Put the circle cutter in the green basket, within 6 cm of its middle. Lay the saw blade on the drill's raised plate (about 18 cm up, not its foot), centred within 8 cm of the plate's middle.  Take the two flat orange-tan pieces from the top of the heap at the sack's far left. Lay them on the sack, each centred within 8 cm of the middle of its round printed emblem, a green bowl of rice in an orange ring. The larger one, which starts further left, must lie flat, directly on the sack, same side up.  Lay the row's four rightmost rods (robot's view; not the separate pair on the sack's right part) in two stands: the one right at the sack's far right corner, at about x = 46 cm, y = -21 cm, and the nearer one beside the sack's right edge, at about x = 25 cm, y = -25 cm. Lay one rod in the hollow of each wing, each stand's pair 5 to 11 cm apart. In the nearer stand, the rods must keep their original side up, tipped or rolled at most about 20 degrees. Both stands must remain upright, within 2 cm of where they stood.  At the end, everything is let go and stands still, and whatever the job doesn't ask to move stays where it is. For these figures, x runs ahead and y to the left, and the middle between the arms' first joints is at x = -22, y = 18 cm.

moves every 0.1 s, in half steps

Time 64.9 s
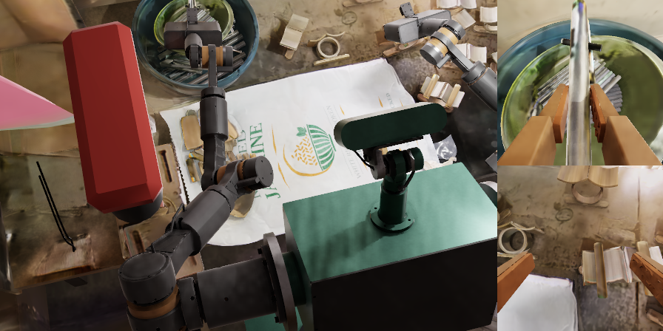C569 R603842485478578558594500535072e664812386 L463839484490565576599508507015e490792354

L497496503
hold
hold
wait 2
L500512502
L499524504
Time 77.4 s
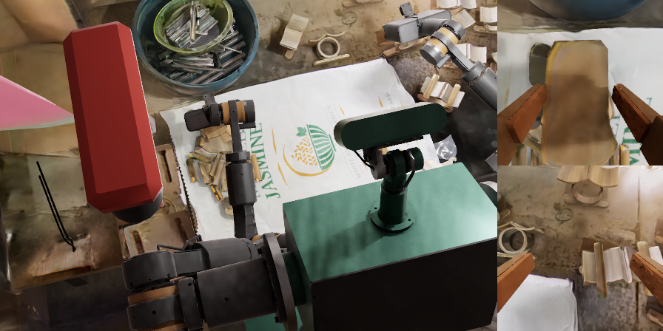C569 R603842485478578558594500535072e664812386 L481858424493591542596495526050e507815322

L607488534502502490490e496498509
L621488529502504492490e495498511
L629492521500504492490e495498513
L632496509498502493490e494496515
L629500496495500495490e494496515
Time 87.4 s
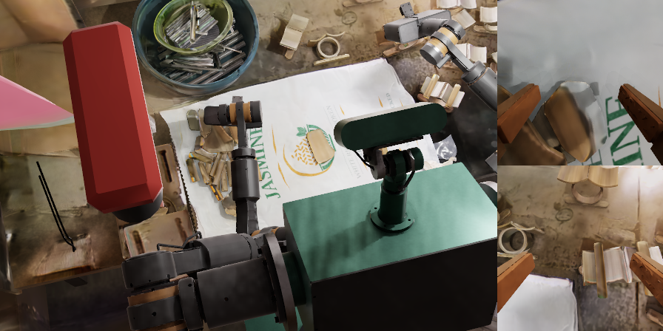C569 R603842485478578558594500535072e664812386 L495873428510591539599493491060e507813324

L497500497
L499500496e491510494
L497500495e491510494
L493502496
L499500498
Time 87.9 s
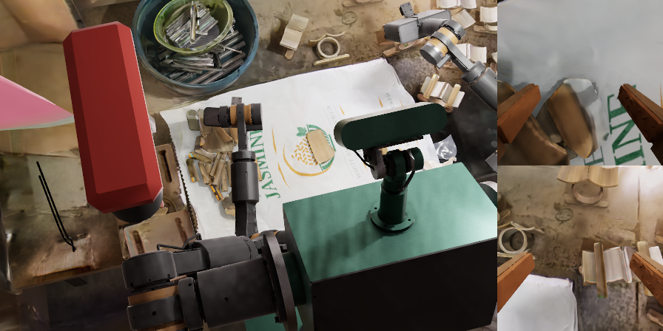C569 R603842485478578558594500535072e664812386 L495872427510591540599494491060e507814323

L497494497503498505500
L493490496504494509500
L499494496501496504500
L503500497
hold
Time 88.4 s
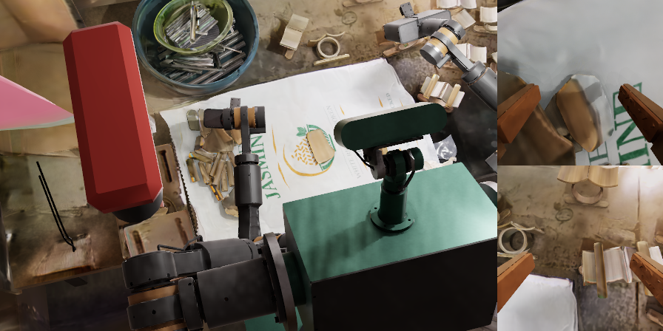C569 R603842485478578558594500535072e664812386 L493871426505591541600498493060e508814321

hold
L500502500500496500500
L502504500500494502500
L502504499500492502500
L500504498500492502500
L502506499500492500500
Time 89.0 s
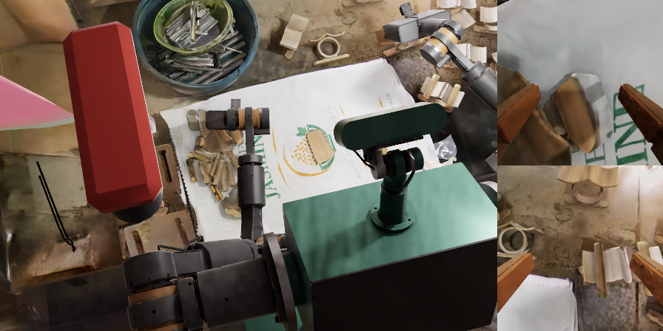C569 R603842485478578558594500535072e664812386 L494872426501591541600499499060e509814320

L502506499500492500500
L500504498500490502500
L500504500500494502500e493508494
L502504499500494500500e489510495
L498504500501492502500
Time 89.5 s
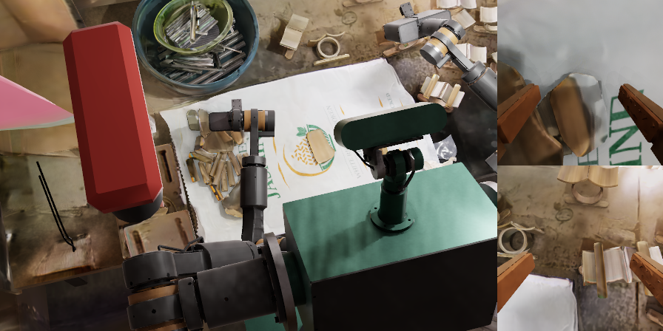C569 R603842485478578558594500535072e664812386 L494873426498591542600499506060e509814320

L500506498500492502500
L500506498500492502500
L502504499500492502500
L502506499500492500500
L502506500500490500500
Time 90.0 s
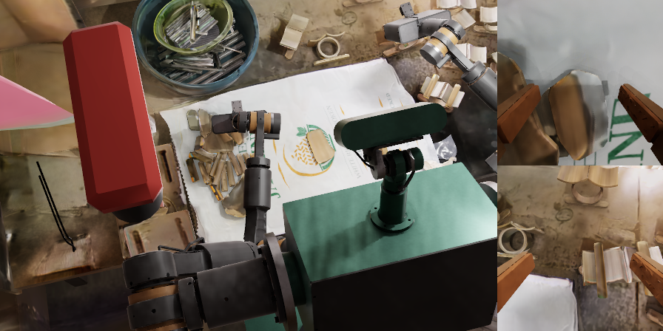C569 R603842485478578558594500535072e664812386 L494874426493591541599501513060e510814319

L500504498500494502500
L500502498500494502500e490508498
L500504500500492500500e488510497
L500506500501492502500
L500506498500492502500
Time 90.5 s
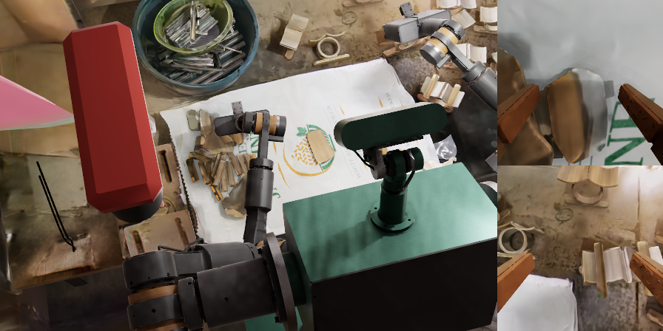C569 R603842485478578558594500535072e664812386 L494876425489591540598503520060e510815319

L500506498500492502500
L502504500502490500500
L502504499500490500500
L500504498
L500504500e488508499
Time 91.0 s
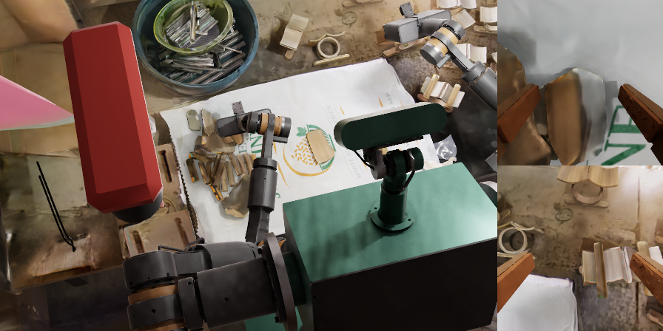C569 R603842485478578558594500535072e664812386 L495876426486591540597503526060e510814319

L500506500e486510499
L498506500
L500500500
hold
hold
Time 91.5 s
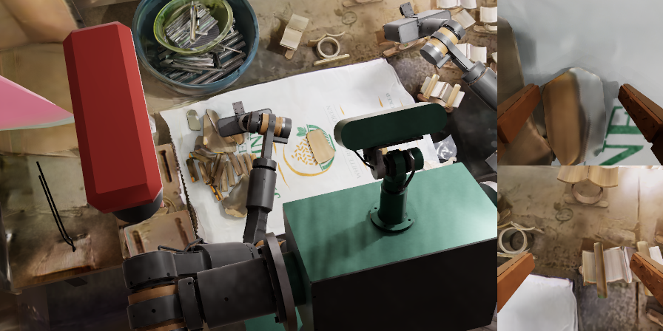C569 R603842485478578558594500535072e664812386 L495876426486590540597503526060e509815319

hold
L500500500500500500481
L500502500500500500481
L500502500500500500489
L500502500500500500495
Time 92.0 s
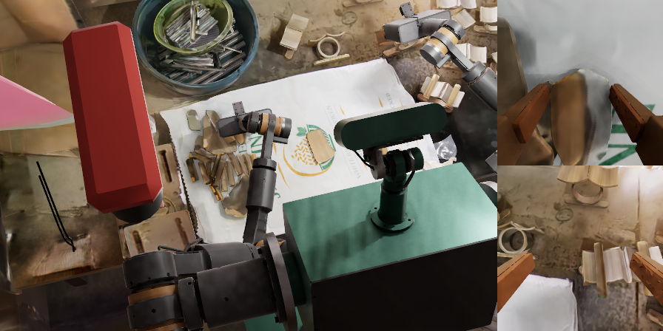C569 R603842485478578558594500535072e664812386 L495876426486591540597503526046e509815319

L507490506
L516476512
L527450507500500500506
L537428501
L527454500
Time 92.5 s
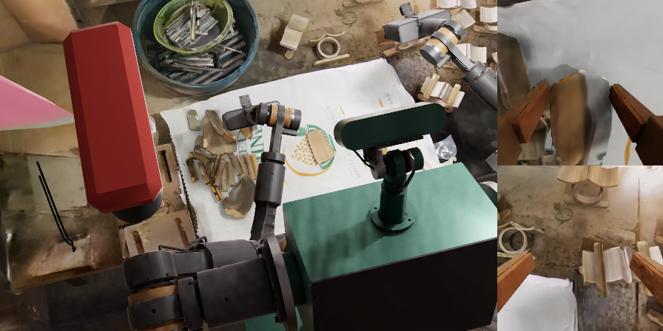C569 R603842485478578558594500535072e664812386 L500866426486591540596503526046e513811321

L508488500e494504499
Le488510499
hold
hold
hold
L506500499e497506497
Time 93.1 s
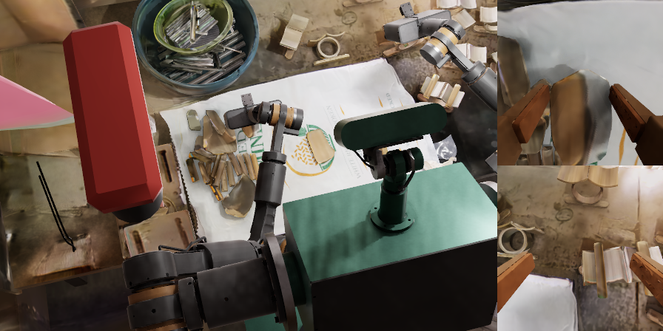C569 R603842485478578558594500535072e664812386 L501865426486591540597503526046e512812320

L524498495503498497500e488514489
L548496487506498493500e480526479
L569500471506500491500e474534471
L587506455502504490500e471538466
L597512441500506490500e470536464
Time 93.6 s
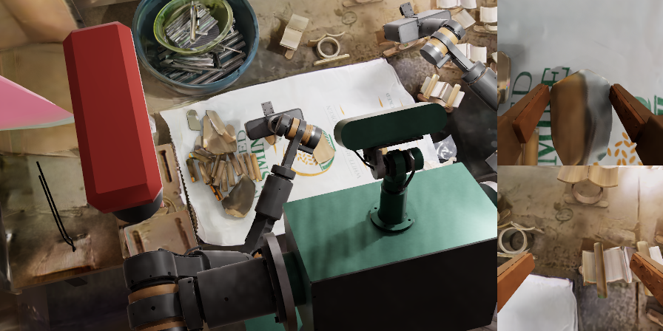C569 R603842485478578558594500535072e664812386 L515865421493590543596495527046e508818316

L594514434498506489500e473532465
L578518434496506491500e479524468
L548512456497504495500e487516478
L517506481e494506490
L503502497
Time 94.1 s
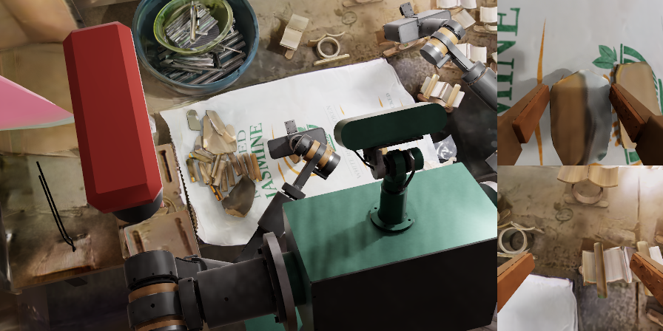C569 R603842485478578558594500535072e664812386 L532868408500591541597489523046e503824310

hold
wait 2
L500512498
L500524498
L500528498
L500528498
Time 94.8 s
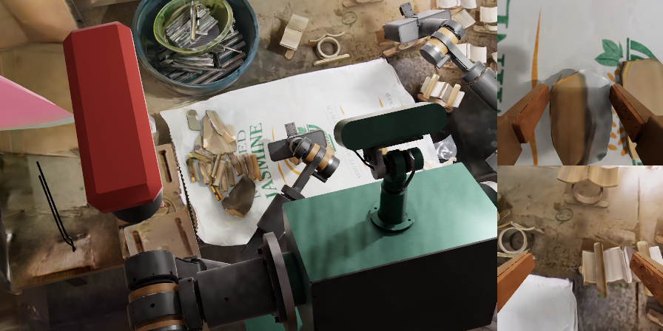C569 R603842485478578558594500535072e664812386 L532872408500591541597489523046e502824309

L501530496
L499522498
L499510498500500500514
L500502500500500500511
hold
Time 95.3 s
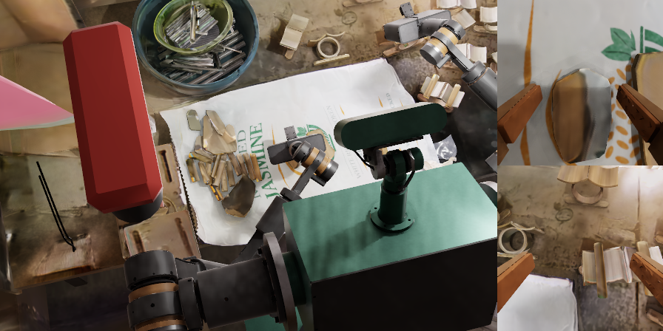C569 R603842485478578558594500535072e664812386 L532876408500591541597490523057e502825308

hold
hold
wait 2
L498466500
L496432501
L480426507502500499510
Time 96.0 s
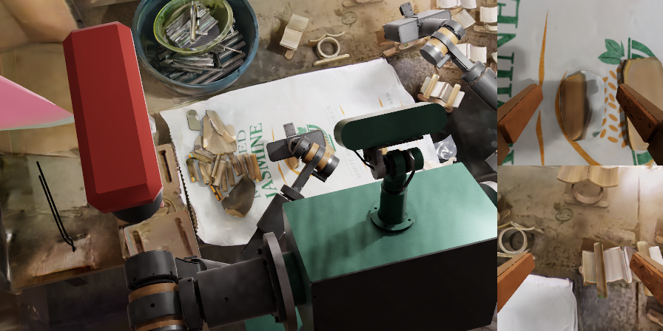C569 R603842485478578558594500535072e664812386 L530868408500591541597490524059e503824309

L462434511502500500510
L475464508
L495490505
hold
hold
L491502502500498500500e500500502
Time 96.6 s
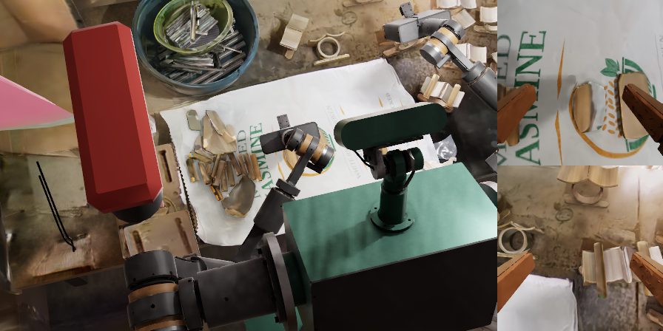C569 R603842485478578558594500535072e664812386 L526861409499591542597490524067e502823311

L468506513500490502500e496498507
L436510528501478506500e491496519
L404510541502468511500e487494528
L376512546501462513500e484492533
L353510547503454513500e480488538
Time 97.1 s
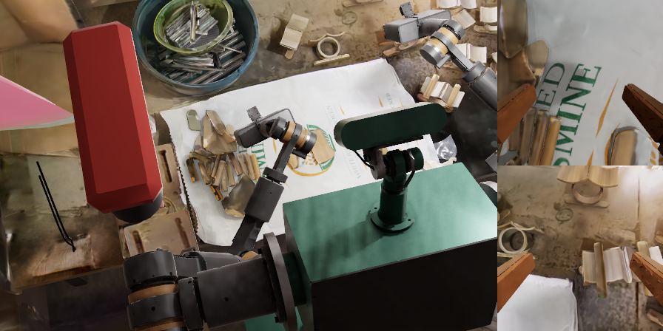C569 R603842485478578558594500535072e664812386 L502864418481590539587497549067e499822317

L336506541503448513500e480486542
L325502534505446514500e479482546
L321496525505442514500e478478550
L323494511505440514500e477474552
L329490502507442514500e477472552
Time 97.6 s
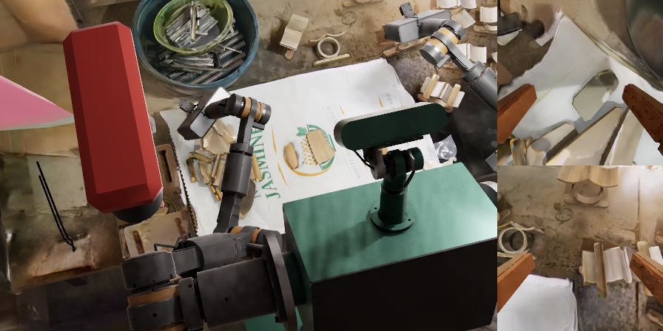C569 R603842485478578558594500535072e664812386 L456865423452584525550503587067e494816329

L342490489507444512500e480468551
L361490481506446510500e482466549
L380490475507450506500e484462550
L399492474507454506500e487462544
L418496472505458503500e488462542
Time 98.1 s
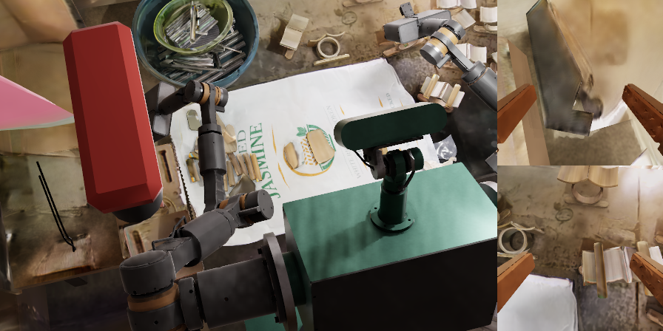C569 R603842485478578558594500535072e664812386 L423864417439579503504500600067e490808341

L438496475506464501500e491464537
L454498479506468501500e493466531
L469500482504474499500e493470527
L479500487504480499500e497476520
L487500493504486499500e499482514
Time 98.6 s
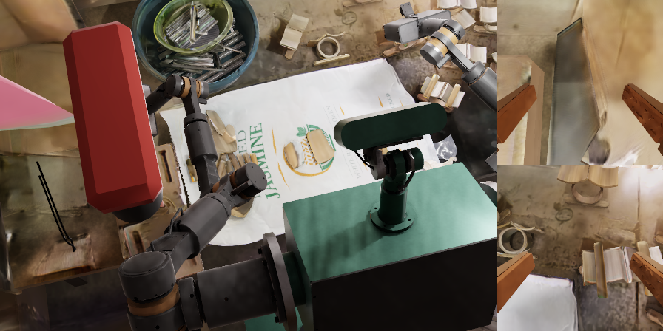C569 R603842485478578558594500535072e664812386 L413864412439579491479496598067e488800348

L495502497502494499500e500490508
Le499496504
hold
hold
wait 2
L498512500
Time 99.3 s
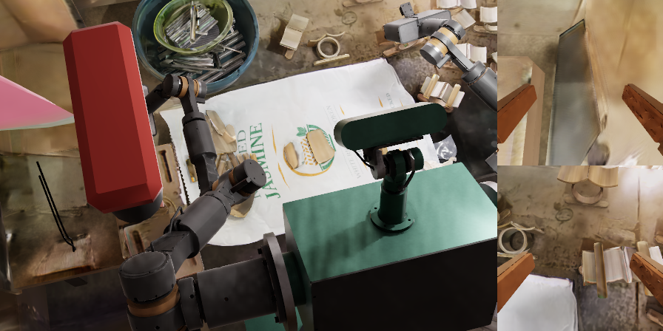C569 R603842485478578558594500535072e664812386 L413864411440579490478495597067e488800348

L498522500
L496528499
L496526499e475518492
L497526497e473520492
L497528497
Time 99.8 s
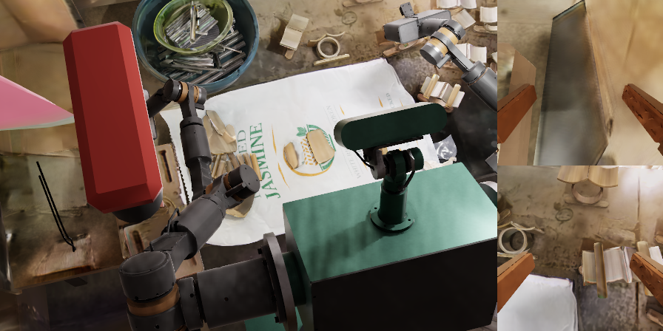C569 R603842485478578558594500535072e664812386 L412871412440579491478495597067e484803347

L498518500
L500504500
hold
L500498500500500500466e489510495
L500500500500500500466e489510495
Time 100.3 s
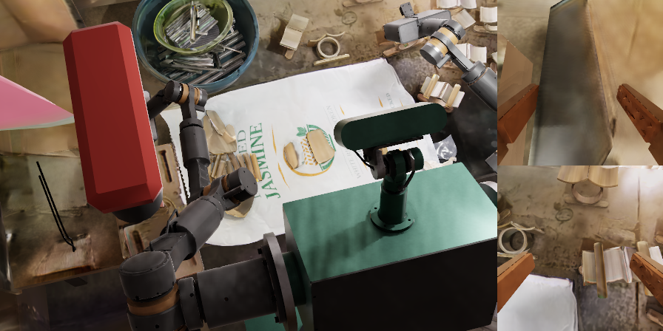C569 R603842485478578558594500535072e664812386 L412872412440579491478495597053e482804347

L496500499500500502475
L498500500500498500486
L500500500500500500486
L500500500500500500486
L502468500
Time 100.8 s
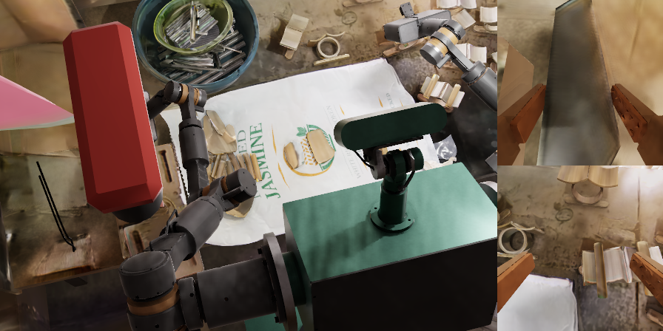C569 R603842485478578558594500535072e664812386 L412871411440579490477495597047e482804347

L501436502
L510430517
L518434529
L511460521e493490511
L502486509e490504500
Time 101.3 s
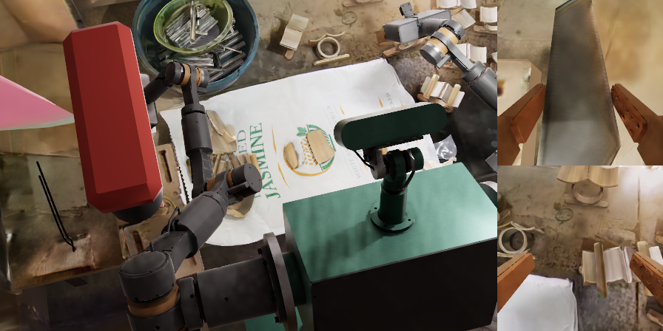C569 R603842485478578558594500535072e664812386 L414857415440579491478495597047e484800350

L498500500
hold
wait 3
L507496496496502501490e502502499
L525490481482510506490e506510491
L546480464469518511490e513522480
